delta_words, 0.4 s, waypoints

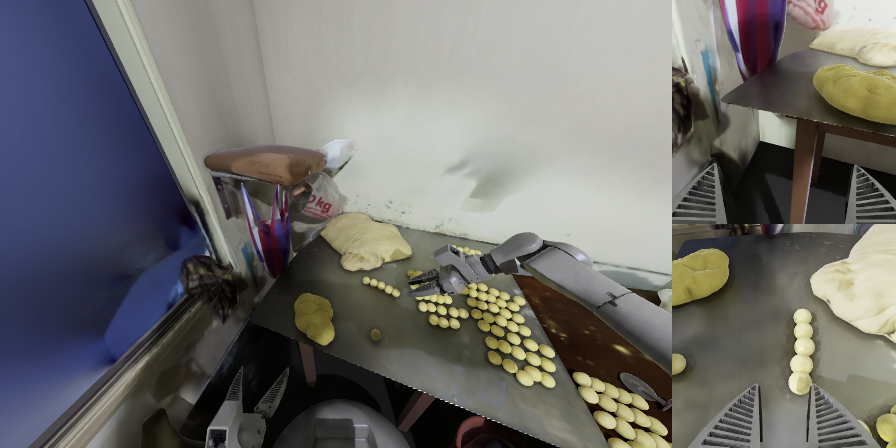R 273 557 442, -60 75 27, 42 1 91, 45. L -203 648 221, 2 42 91, 100 -1 -1, 119. Base. Camera 647, 0 54 84, 100 0 0

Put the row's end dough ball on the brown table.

R left 7 down 14 away 14 tipaway 0 L right 0 tipaway 0 B500500500
